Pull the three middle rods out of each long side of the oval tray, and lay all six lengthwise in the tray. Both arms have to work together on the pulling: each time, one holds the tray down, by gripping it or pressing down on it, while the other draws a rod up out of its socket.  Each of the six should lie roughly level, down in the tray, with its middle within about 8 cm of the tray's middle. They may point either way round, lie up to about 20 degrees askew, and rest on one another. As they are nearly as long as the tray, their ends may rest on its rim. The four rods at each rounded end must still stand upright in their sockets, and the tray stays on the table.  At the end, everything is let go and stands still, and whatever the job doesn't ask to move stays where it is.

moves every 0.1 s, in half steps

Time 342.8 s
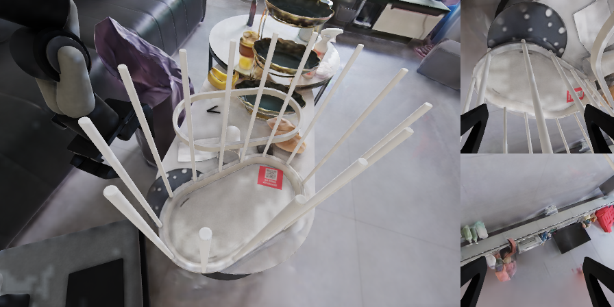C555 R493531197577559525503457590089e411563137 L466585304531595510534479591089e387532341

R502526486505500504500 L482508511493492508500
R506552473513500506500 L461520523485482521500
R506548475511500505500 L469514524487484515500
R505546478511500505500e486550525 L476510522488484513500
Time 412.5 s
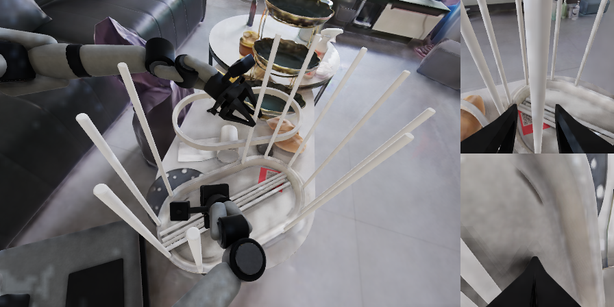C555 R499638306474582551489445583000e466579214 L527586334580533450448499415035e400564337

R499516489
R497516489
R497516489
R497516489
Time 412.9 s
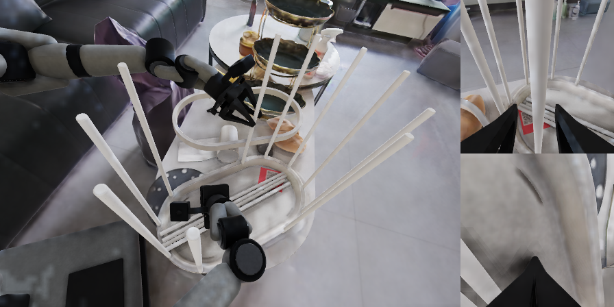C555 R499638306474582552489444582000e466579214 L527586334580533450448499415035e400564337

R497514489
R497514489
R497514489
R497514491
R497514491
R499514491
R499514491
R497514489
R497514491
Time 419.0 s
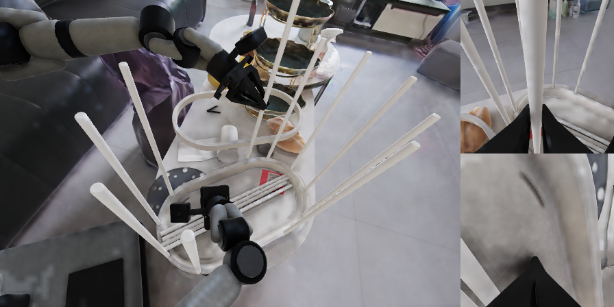C555 R499638306473581552490444582000e466579214 L528572331580536452448502415010e401557339

R497510495 L499508504
R497510495
R497510495
R497510495
R497510495
R497510495
R497510495
R497510495
R500480500 L497494491508506496490
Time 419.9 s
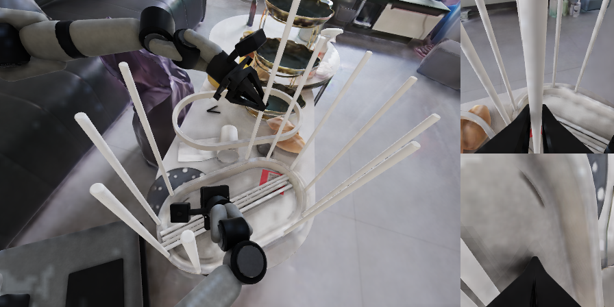C555 R499638305473582551490445583000e466579214 L528573332580537452448503415010e401557339

R500452506 L494486479515514492490
R509428499 L491482470516518490491
R518408497507500498500 L488486471515516492491
R524404491508500496500 L489490476517516493491
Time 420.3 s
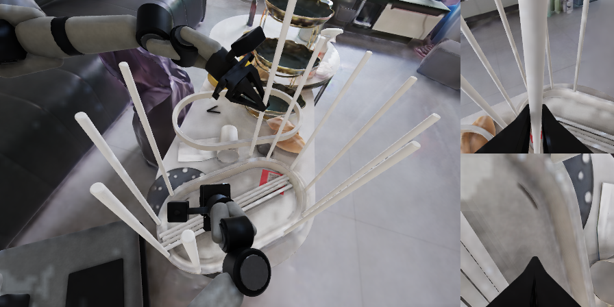C555 R499629302472582549492447584000e466580208 L527570327577537449441515421010e400556340

R516436497506498495500 L492498485510510495491
R520452483 L491500481510512495491
R527452467 L487500473517516493491
R535452454 L485500468518518491491
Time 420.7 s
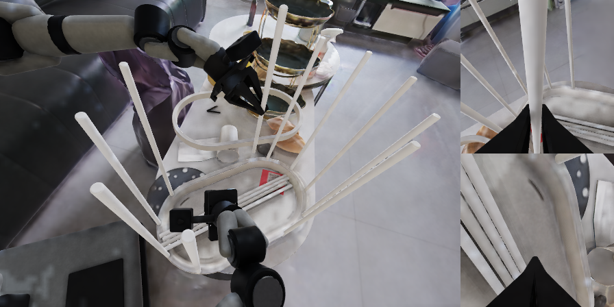C555 R503624295471583549492447585000e468578202 L525569323575538446435525428010e399555340

R541446471506512506500 L482508465520522490491
R539444489510522516500 L478518462524524489491
R540448494511526518500 L478524457527526487491
R540448492511526518500 L476526457527526487491
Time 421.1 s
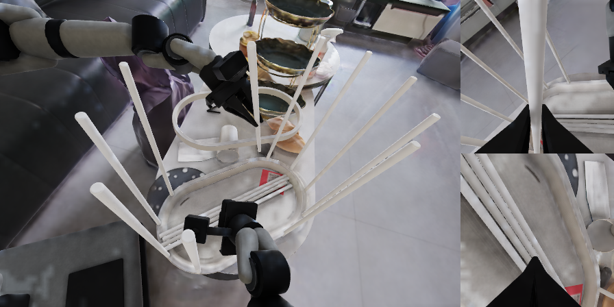C555 R509618290471579554507445583000e469577197 L523571317570541442429541443010e398555340

R538448491512526521514 L475532461527526487491
R536450492512526523507 L475536461527528487491
R537450490512526521513 L476542463526526489491
R538448493512526521508e505490476 L476542463524526489491
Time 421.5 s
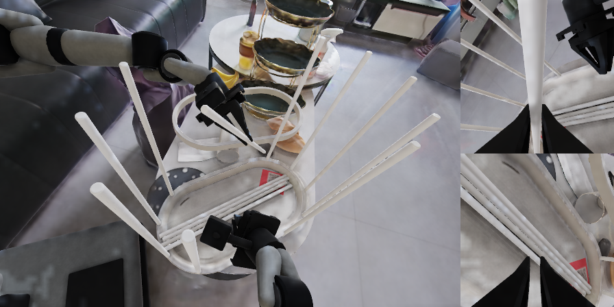C555 R518613285470569565537445575012e468578192 L518579309563548439425559469010e397557340

R538448491510526520517e508486475 L477544466525526487491
R541448490510526520512 L479544468525526487491
R542440494515526519516 L481548473527524487491
R544440495515528519510 L482550478527524487491
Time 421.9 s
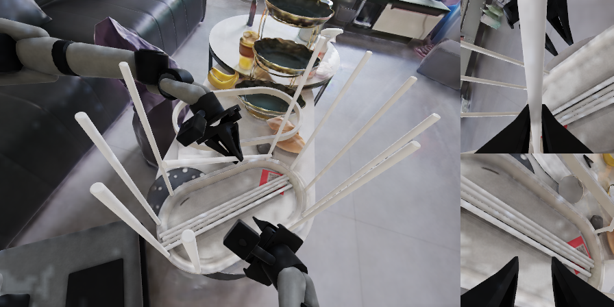C555 R524608280472563572557450566030e468577188 L515586304558553438428569492010e397559339

R540446494512528521505 L484552478527524487491
R538448493512526521500 L487554481527522487491
R541444496515526519500 L491556481527520487491
R543442497515528519500 L495558482528520486491
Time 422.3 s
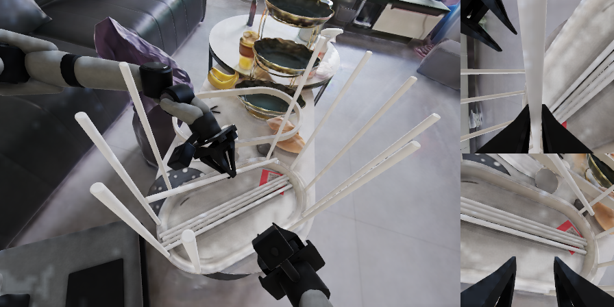C555 R533603276478554581578461548035e467578185 L512599301553563443436574522010e399565336

R540444498515528519500 L497564482529520486491e511540478
R540444498513526519500 L499568483529518488491e510544476
R540444500513526519500 L502570486524516489491
R539442504513524519500 L504570493525514487491
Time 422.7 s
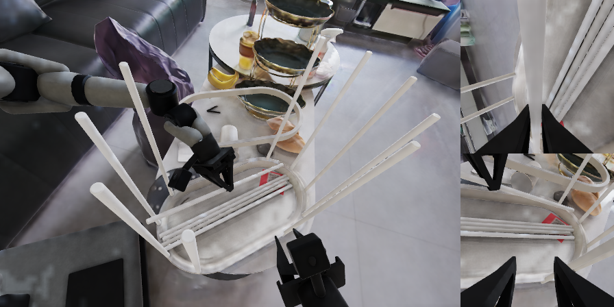C555 R540598273486547587592473530035e467579184 L513613300553570452447571545010e401572332

R525450508512516510500 L502546494517510493491
R524452510510516507500 L499548496514510496491
R527446513513518512500 L505556506519510493491
R528448511512516510500 L505550506517510493491
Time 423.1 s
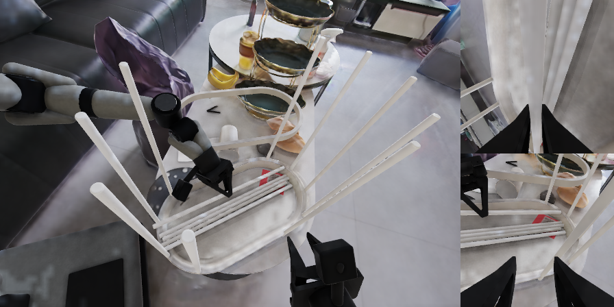C555 R545596271492544590597483517035e467579184 L514625302553574459452566558010e403576329

R524450516512516510500 L504538501512510495491
R521448521512516510500 L505534506509508497491
R521446519511512505500 L503530505509506497491
R517450518510510503500 L505520504508504496491
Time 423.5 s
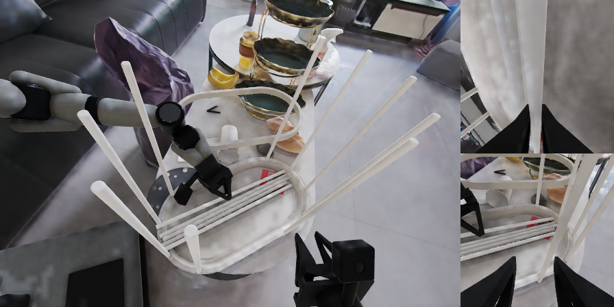C555 R548594272497541591599492507035e467579186 L514632303553576463457562565010e405578327

R514454517508506500500 L503512503505502497491
R514454517510508501500 L501504503503502499514
R515452519510508503500 L501498498500502500514
R515454519510508503500 L501498498500502500511
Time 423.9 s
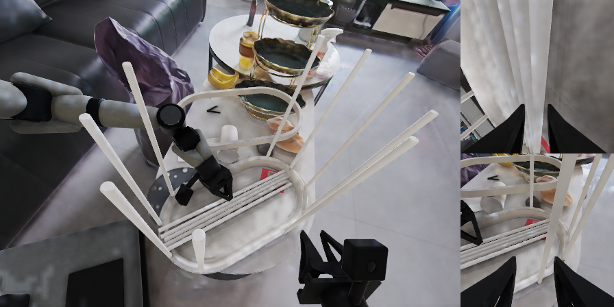C555 R550592272500540592600497501035e467579187 L514634304553576464457561566021e406578326

R514454521510508503500 L499496496
R515454519508508502500 L499496496
R514454517508508502500
R512454516508506500500
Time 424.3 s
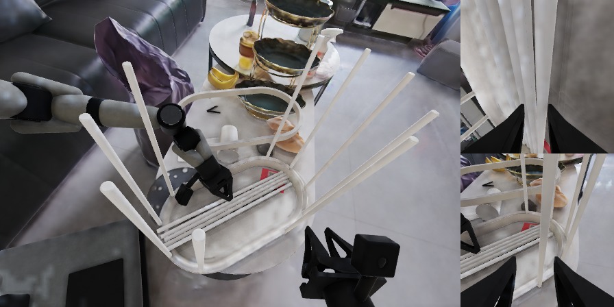C555 R552591273503539592600501496035e468579188 L514634304553576464457561567022e406578326

R508458515509504499500
R506460514508502496500
R504462514506500494500
R504462514506500495500
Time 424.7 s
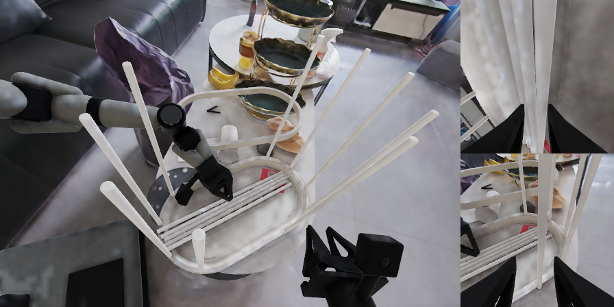C555 R552590274504538592600502494035e468579189 L514633304553577464457561567022e406578326

R504464514506500495500
R503470509506500495500
R503484505
R502496501
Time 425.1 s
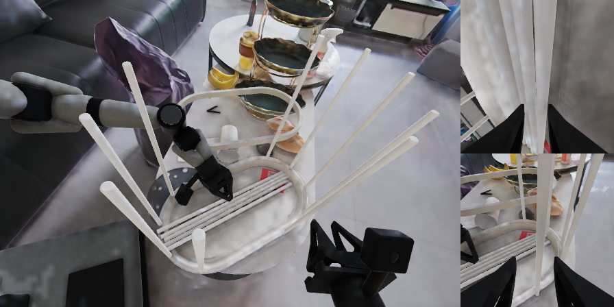C555 R553586275505536593600501494035e469578190 L514633304553577463458561567022e406578326

hold
hold
hold
R504500508 L507486517
R505502516 L515472534
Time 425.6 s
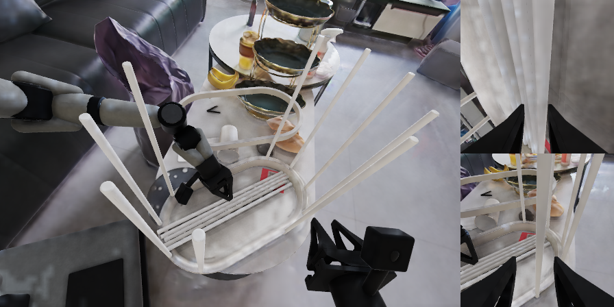C555 R553586276505535593600501494035e469578190 L514632304552577463458561567022e407577327

R507502523 L520448529498498508500
R507506525 L518434516497498518500
R502510521 L522452484500500519486
R498510518 L526474456502500515486
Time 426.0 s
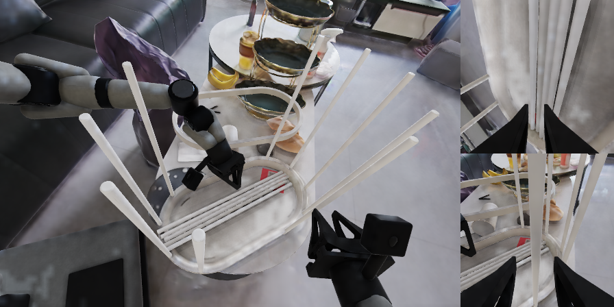C555 R554586280505534594600501494035e470577193 L518621307546580462453558566014e413570329

R500510515 L521500427497500516494
R501510511 L517500447498498512500
R501508511 L527508460499498510494
R499510510 L535524456498498514494
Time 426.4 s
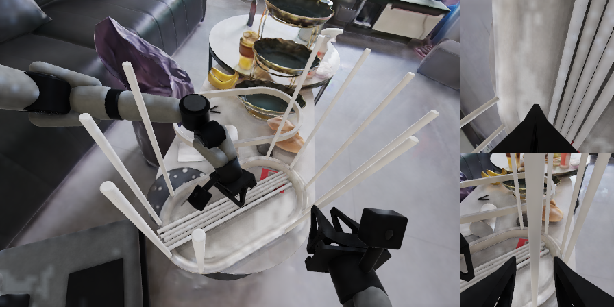C555 R555587282505534594600501494035e470577195 L521623295538584460447555565000e419571325

R498510512 L538530445499498516500
R500508508 L524518455499500510500e539514462
R500508506 L514524481e522516471
R500508508 L507542498499498504500
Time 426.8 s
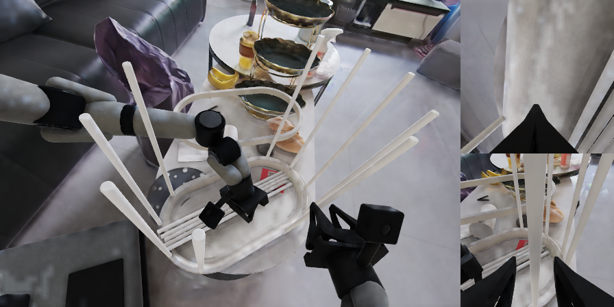C555 R555587283505534594600501494035e471576196 L527627286532586460444551565000e428573318

R498508508 L499554497498498506500
R498508506 L500526492
R499508502 L505514491
R499508502 L503520497
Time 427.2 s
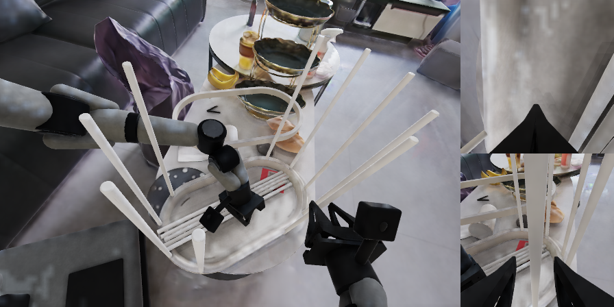C555 R555587284505534594600501494035e471576197 L527635286530586460442550565000e430574316

R499508504 L500524500
R499508504 L500518500
R499504502 L498514499
L496514501
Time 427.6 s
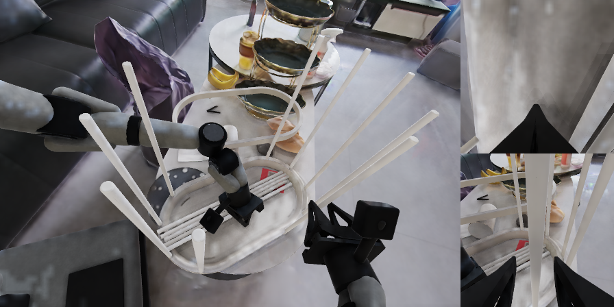C555 R555588284505535594600501494035e471576197 L527638286530587460443550565000e430574314

R500504500 L494516500
R497504501 L491518501
L491518501
L491514501
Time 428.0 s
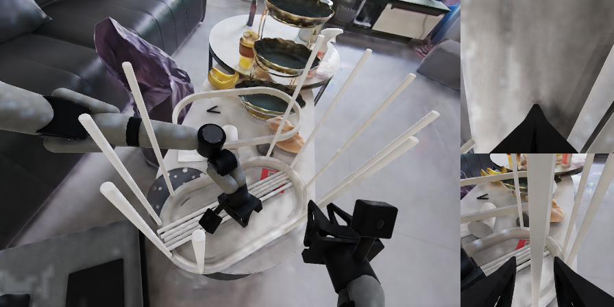C555 R554588285505535593600501494035e471576197 L526640287531586460443551565000e430575314

L493514502
L494512500
L491514501
L493514502
L493512502
L493512502
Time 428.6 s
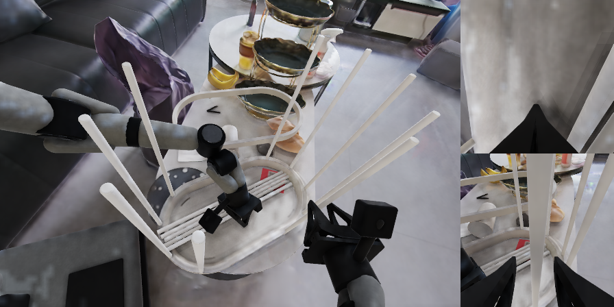C555 R554588285505535593600501494035e471576197 L526640287531586459443551564000e430575314

L494512500
L493510502
L495508503
L497506503
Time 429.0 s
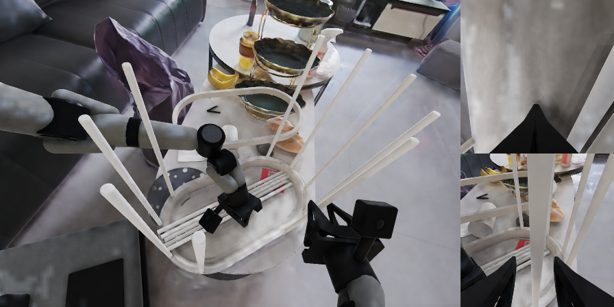C555 R554588285505535593600501494035e471576197 L526640287531586459443552564000e430575314

L497506501
L497506503
L497506503
L497506503
L497506503
L497506503
L497506503
L497506503
L497506503
R501500496500500500473 L497506503
R502502494500500500473 L497506503
R501500496500500500486 L497506501
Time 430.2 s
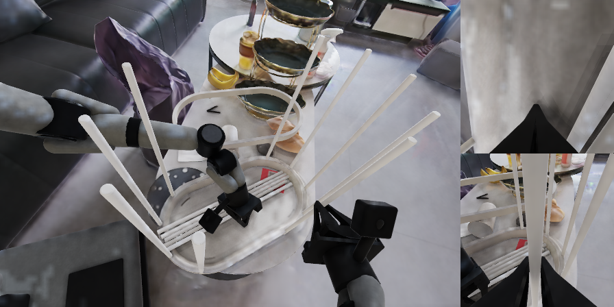C555 R554588285505535593600501494010e471576197 L526640287531586459443552564000e430575314

L497506501
R499498497 L497506503
R496496501 L497506503
R503492505497500501500 L497506503
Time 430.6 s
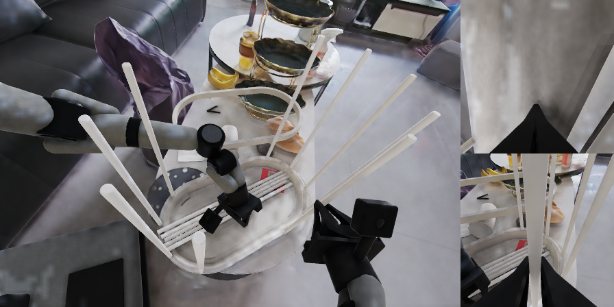C555 R554587285505535593600500494010e471576197 L526640287531586459443552564000e430575314

R510492509494500505500 L497506503
R501492503498500499500 L497506503
R487488494502500492500 L497506503
R496484499501500498500 L497506501
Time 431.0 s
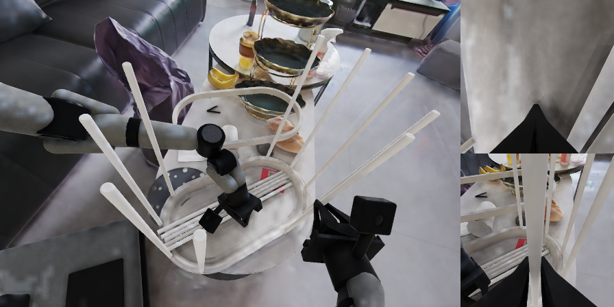C555 R554587285506537593600499493010e471576196 L526640287531585459443552564000e430575314

R510488507496498507500 L497506501
R503480505500498500500 L497506503
R488478498505498491500 L497506503
R495480503503498497500 L497506503
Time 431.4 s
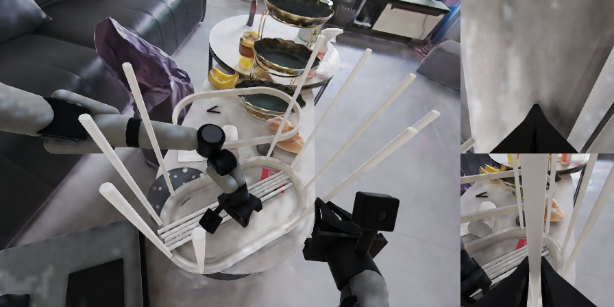C555 R554586285506538592600499494010e471575196 L527640287531585459443552564000e430575314

R510486509498500508500 L497506503
R504480508499500502500 L497506501
R487474502502498492500 L497506501
R491478503501498496500 L497506503
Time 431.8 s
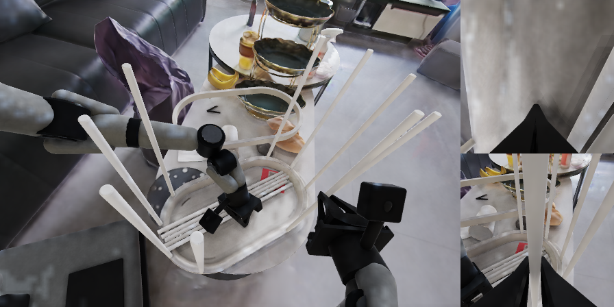C555 R554581287506538592600497494010e472574197 L527640287531585459443552564000e430575314

R507486504496500505500 L495506503
R506484502498500506500 L497506503
R497468503 L497506503
R493466502 L497506503
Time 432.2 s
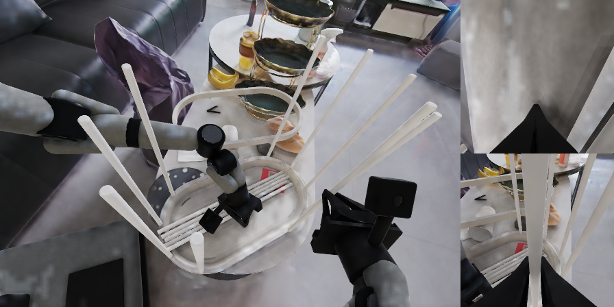C555 R555579287507540591600499493010e473572197 L527640287531585459443552564000e430575314

R495466503 L497504501
R496476501 L497506501
R496486499 L497506501
R497494497 L497506503
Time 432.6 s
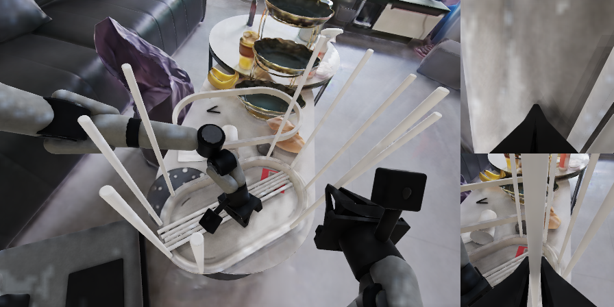C555 R554576287507540591600498493010e474571197 L527640287531585459443552564000e430575314

R497496497 L495506503
R499496497 L495506503
R499496497 L497506501
R500498500 L497504501
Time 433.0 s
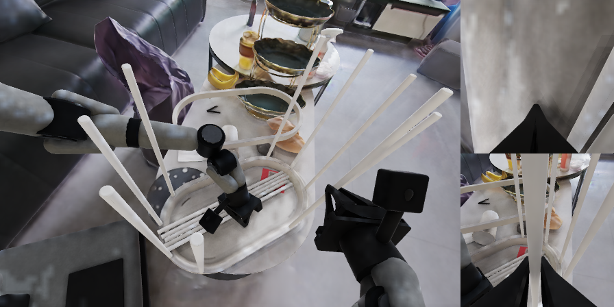C555 R554575287506539592600499494010e474571197 L527640287531585459443552564000e430575314

L495506503
L497506503
L497506501
L496506501
L495506503
L497504503
L497506501
R487494507499494491490 L502476501
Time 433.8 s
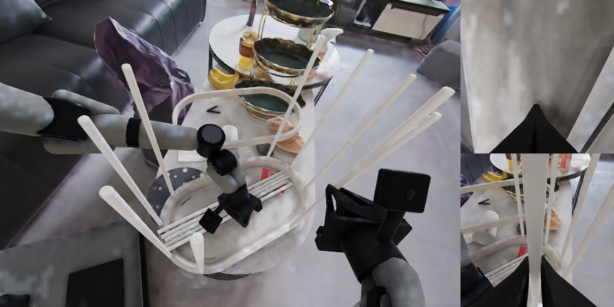C555 R554575287506539592600499494010e474571197 L526640287531586459442551563000e430575314

R477486512499488483490 L509448499
R470486516498484479491 L503426509
R472490516498486480491 L504410520
R475494513498486480491 L501406530
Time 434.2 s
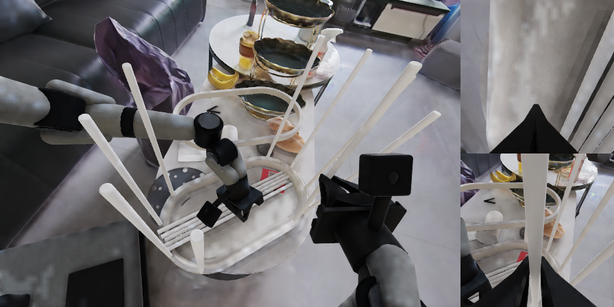C555 R549570290502538592599486504010e474571195 L524630289529587459441550563000e427573319

R483498507498492487491 L504438520
R479504508496492486491 L494454532
R473506513496488480491 L483456549
R468504515498484479491 L476456557
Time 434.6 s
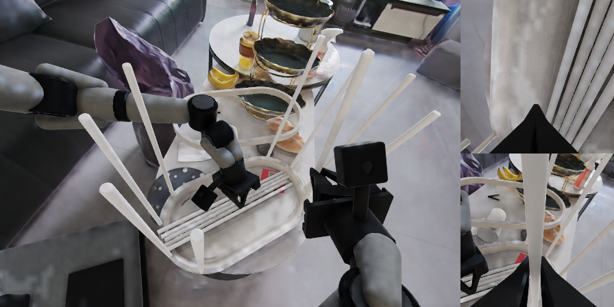C555 R545569293499539592596475512010e473571194 L521623296529587459441549563000e423570324

R464510516497482476491 L486454546
R457518516496478472491 L493450529e491486516
R452526519497476470491 L496448532499504496516e493484515
R456530513498478468491 L496448539499504496516
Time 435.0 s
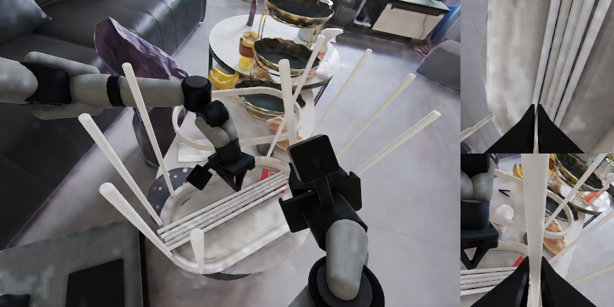C555 R537571296493541591586456527010e472573192 L518618304529587459441549564008e420567328

R457534510496478467491 L489454549501502496527
R460536508495478469491 L489450555502502494516
R465540504495478469491 L489448563502502494508
R469546499495480469491 L487448561
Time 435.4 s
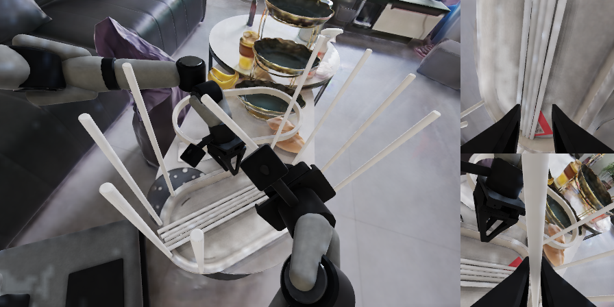C555 R529576298488545589568439540010e471574191 L513613315528587460441549564029e417562332

R475554492493480468491 L485448562
R478556491495480469491 L485446562502500494500
R482552490496482467491 L484446564502500494500
R482554490496482467491 L483446562500502494500
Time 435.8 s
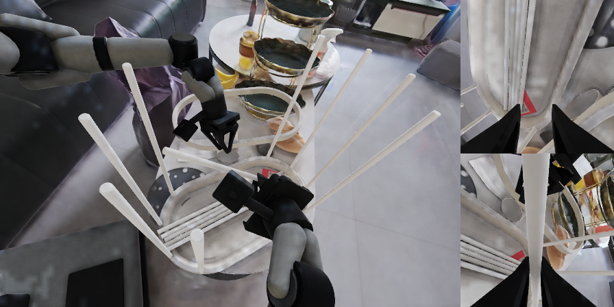C555 R524586296486551585545427551010e471574189 L508607328528587460440548564029e415556335

R483556488496482467491 L495458536500502494500
R483558488493482468491 L506468508500502494500
R482562490493482468491 L511474493500502494500
R481564494493482468491e489516507 L511474491500502494500
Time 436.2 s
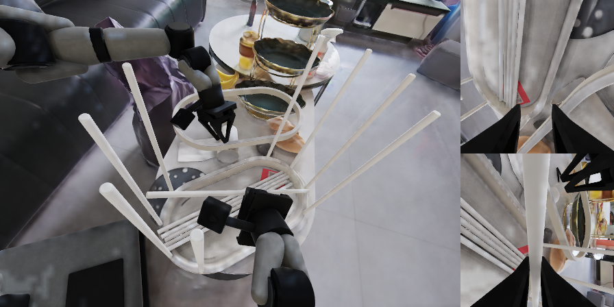C555 R521595294488557581523422559010e470575189 L507605332529588461440548564029e415554336

R480568498493482468491e487522515 L511474491500502494500
R479568506495482469491 L508478494497502495500
R485568508494484471491 L508484496
R487570508494484473491 L507488498
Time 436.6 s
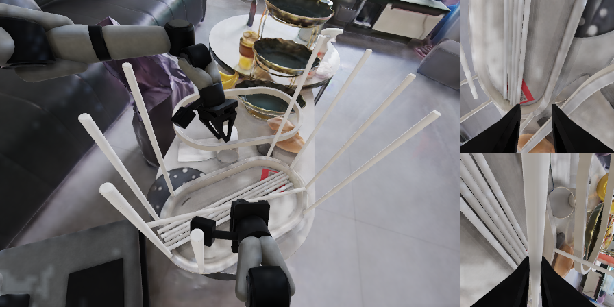C555 R519611293493566575494425566010e468578192 L508603332530587461441549564029e415553336

R487550508497488482491 L503492497
R489548507496490486491 L501496496
R496550505495490484491
R497552503494492486491
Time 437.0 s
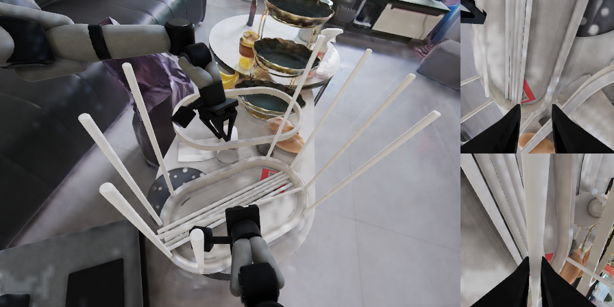C555 R519622293497570571482430568010e467580195 L508603332530587461441550564029e415553336

R494536505497492491491
R494530505498494493491
R497528503498494493491e496508513
R499522504500496494491
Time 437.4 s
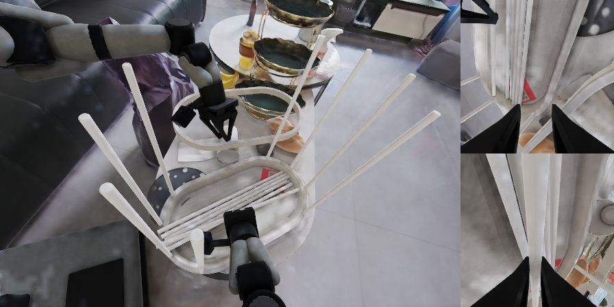C555 R519628293499572569475433570010e467580197 L508602332531587461441550564029e415553336

R497516503501496496491
R497516501
R497514501499498497491
R497512503499496497491
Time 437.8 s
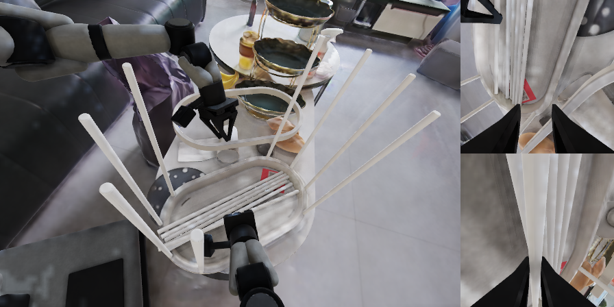C555 R520631293500573569474434570010e467580198 L508602332531587461441550564029e415553336

R496512505499496497491
R497512503499496496491
R494504505501496496514
R494502505500498500514
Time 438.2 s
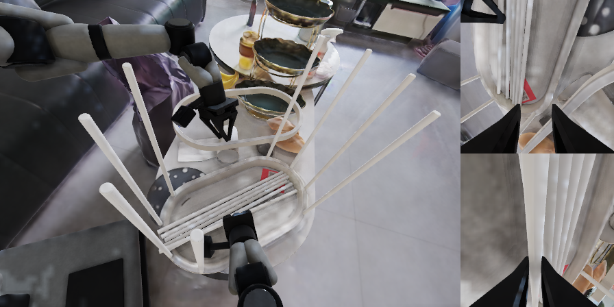C555 R520633293500573568471435570016e467580199 L508602332531587461441550564029e415553336

R495502503500498500511
R497502503
R497500503
R495500503
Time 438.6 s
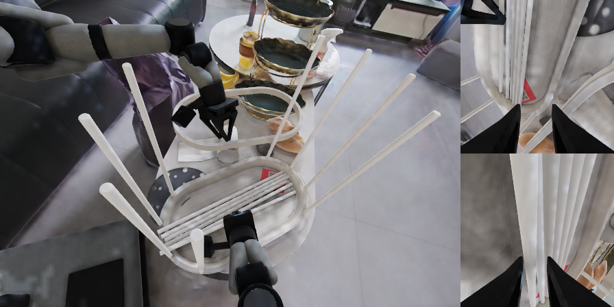C555 R520633293500573568471435570022e467580199 L508602332531587461441550564029e415553336

R495500503
hold
hold
hold
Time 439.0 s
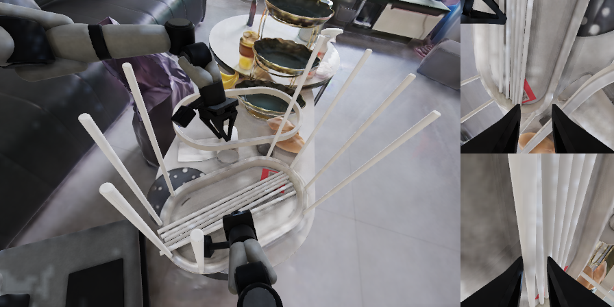C555 R519633293500573568471435570022e467580199 L508602332531587461441550564029e415553336

hold
R509480505
R517462507498502499500
R532446504
R542438499
